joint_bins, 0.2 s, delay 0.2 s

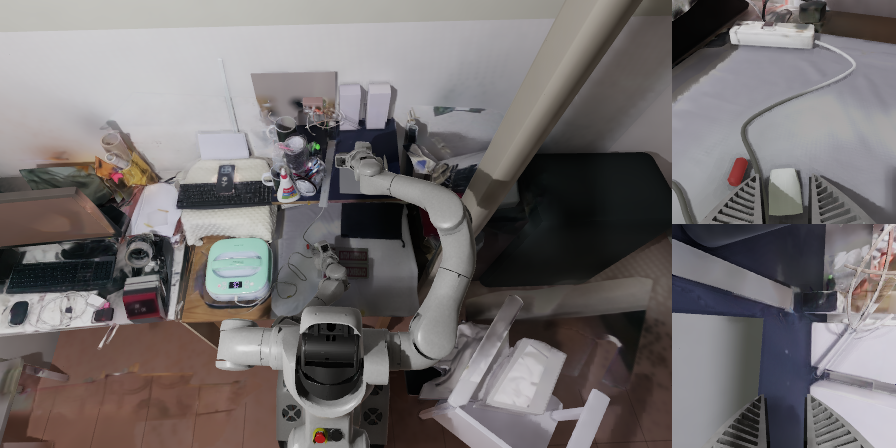R joints 64 -22 -124 -88 46 -46 9, 793 -73 459, 77 5 -64, 63 8 77, 28. L joints 42 -15 23 -54 -20 4 48, 586 90 18, 70 31 -64, 41 -91 0, 36. Camera -183 -16 1597, 49 1 -87, 3 -100 0

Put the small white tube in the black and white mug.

128 128 128 128 128 128 128 64 128 128 128 128 128 127 128 58
